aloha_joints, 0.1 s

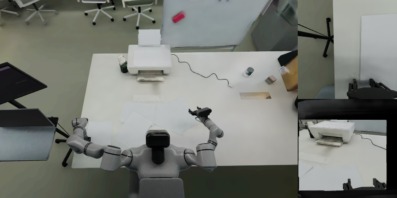R joints 0 122 -56 -95 -128 -66 126, 423 -326 148, 77 21 -60, 26 -96 0, 66. L joints -19 -73 119 44 111 66 -170, 207 564 23, -14 17 -98, 0 -99 -17, 40. Camera -145 46 1392, 48 0 -88, -2 -100 0
[-0.333, -1.270, 2.082, 0.769, 1.930, 1.158, -2.966, 0.60, -0.008, 2.128, -0.980, -1.658, -2.228, -1.146, 2.198, 1.00]

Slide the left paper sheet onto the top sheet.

[-0.306, -1.194, 2.071, 0.928, 1.922, 1.224, -3.041, 0.61, -0.008, 2.128, -0.980, -1.658, -2.228, -1.146, 2.198, 1.00]
